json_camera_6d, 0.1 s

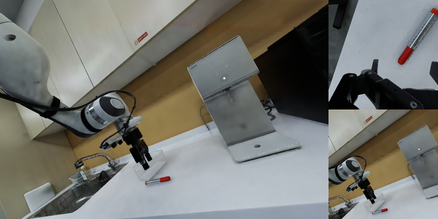R -66 235 450, 53 85 -9, 1 10 100, 80. Camera 274, -45 -89 3
{"arm": {"position": [-0.066, 0.235, 0.450], "rotation": [-0.851, 0.524, -0.043, 0.010, 0.097, 0.995], "gripper": 0.080}}

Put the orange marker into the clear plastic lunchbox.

{"arm": {"position": [-0.059, 0.251, 0.470], "rotation": [-0.846, 0.457, 0.276, 0.265, -0.090, 0.960], "gripper": 0.075}}
